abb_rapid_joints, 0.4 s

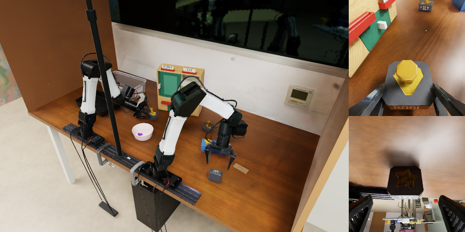R joints -37 108 71 -74 23 -45, 166 -454 80, -48 -11 -87, 22 -98 1, 92. L joints -4 109 33 33 46 37, 350 98 42, 45 -76 -47, -87 -50 -2, 60. Camera -598 -742 901, 67 47 -57, 57 -82 -1
T_ROB_R: MoveAbsJ [-36.8,107.9,70.9,-73.6,22.6,-44.9], vmax, fine, tool0;
T_ROB_R: g_MoveTo 92.1;
T_ROB_L: MoveAbsJ [-3.8,108.8,32.5,32.8,45.5,36.6], vmax, fine, tool0;
T_ROB_L: g_MoveTo 60.2;

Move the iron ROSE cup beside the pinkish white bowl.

T_ROB_R: g_MoveTo 92.4;
T_ROB_L: MoveAbsJ [-0.1,113.8,37.1,23.3,62.2,51.5], vmax, fine, tool0;
T_ROB_L: g_MoveTo 19.2;
